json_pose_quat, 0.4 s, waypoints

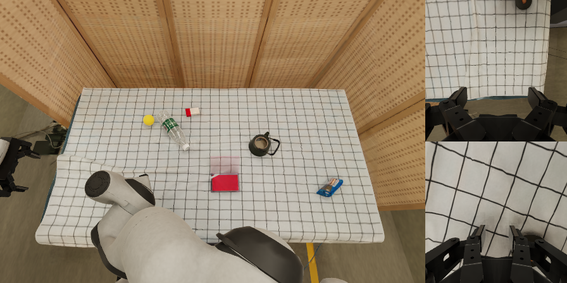R 305 288 32, -1 -1 -100, -94 -33 1, 34. L 340 524 304, -1 -1 -100, -100 1 1, 85. Camera 230 -1 862, 38 1 -93, 4 -100 0
{"right": {"position": [0.305, 0.288, 0.032], "rotation": [0.005, 0.816, -0.578, -0.001], "gripper": 0.034}, "left": {"position": [0.340, 0.524, 0.304], "rotation": [0.005, 0.704, -0.710, 0.000], "gripper": 0.085}}

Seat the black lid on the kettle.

{"right": {"position": [0.281, 0.294, 0.061], "rotation": [0.003, 0.816, -0.578, 0.000]}}
